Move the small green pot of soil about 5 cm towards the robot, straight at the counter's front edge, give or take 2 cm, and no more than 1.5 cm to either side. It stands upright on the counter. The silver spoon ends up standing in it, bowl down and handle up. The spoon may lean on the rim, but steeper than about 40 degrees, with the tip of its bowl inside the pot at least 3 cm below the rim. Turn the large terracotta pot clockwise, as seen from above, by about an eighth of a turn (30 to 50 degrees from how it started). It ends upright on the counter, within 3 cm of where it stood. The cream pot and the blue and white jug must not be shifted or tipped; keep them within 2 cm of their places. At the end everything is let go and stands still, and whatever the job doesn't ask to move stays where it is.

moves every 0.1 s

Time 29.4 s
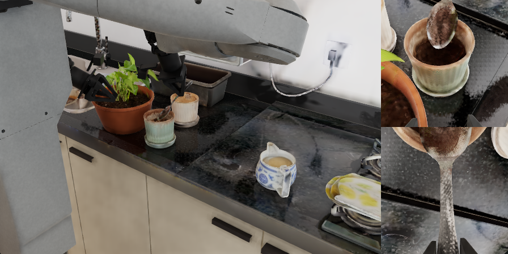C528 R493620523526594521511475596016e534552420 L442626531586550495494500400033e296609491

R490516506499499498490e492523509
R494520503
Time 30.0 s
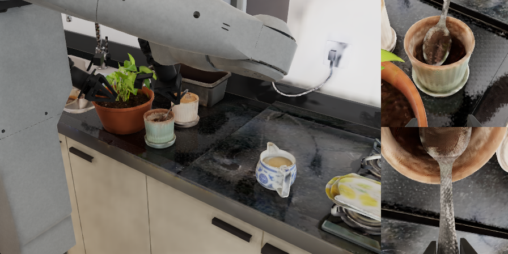C528 R491627526528594521511475596016e531561423 L442626531586550495494500400033e296609491

R497514498
R494513496
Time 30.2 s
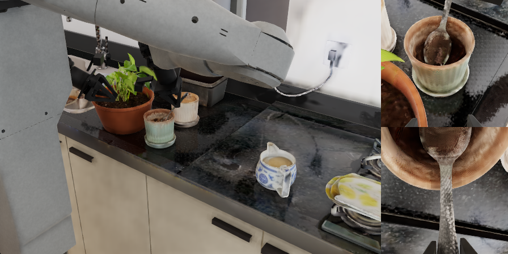C528 R490630525528594520511476596016e530563422 L442626531586550495494500400033e296609491

R497509499
R499508500
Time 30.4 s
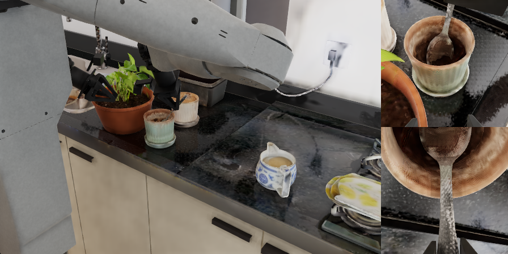C528 R490632525527594520511476597016e530564422 L442626531586550495494500400033e296609491

R499508501e493514496
R499507500e492515496
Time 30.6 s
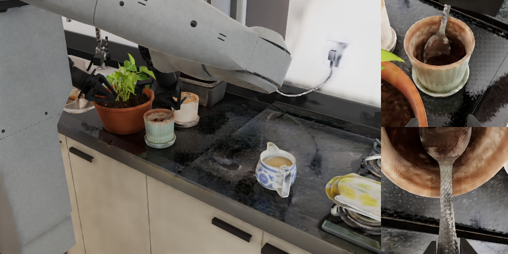C528 R490632526528594521511475596016e529566421 L442626531586550495494500400033e296609491

R496507497
R496506496
